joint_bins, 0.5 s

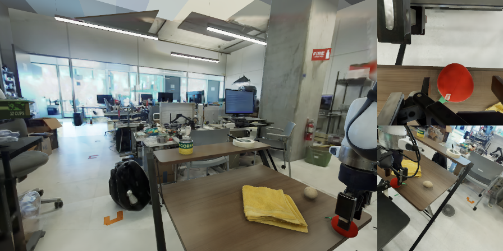R joints 2 30 -5 -144 17 174 -25, 426 -54 46, -2 0 -100, -9 100 0, 81. Camera 266 513 372, 90 -39 -17, -39 -92 3

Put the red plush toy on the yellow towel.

124 137 132 132 128 134 127 230
